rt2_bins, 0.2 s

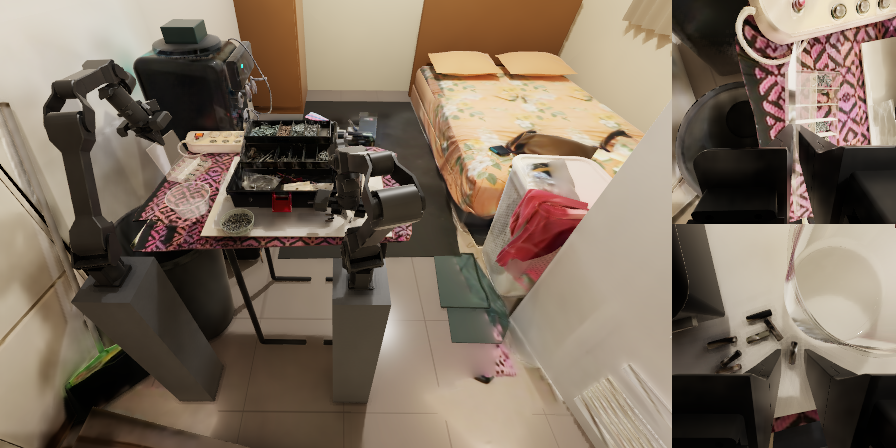R 190 -287 9, 27 -7 -96, -20 -98 2, 20. L 450 331 92, 13 -32 -94, -23 -93 28, 1. Camera -462 -249 628, 71 0 -70, 1 -100 0

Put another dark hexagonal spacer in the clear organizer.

0 128 128 126 128 128 128 198 128 128 128 128 128 128 255
